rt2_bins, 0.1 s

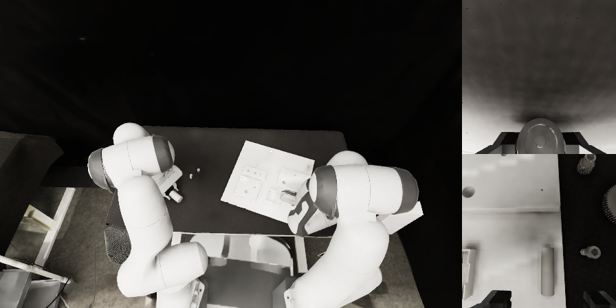R 353 -237 58, 16 -5 -99, -28 -96 0, 57. L 388 363 23, -36 -56 -74, 84 -54 0, 32. Camera -145 49 1152, 57 4 -82, 7 -100 1

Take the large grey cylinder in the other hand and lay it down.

0 128 128 128 129 128 128 70 128 128 128 128 128 128 255
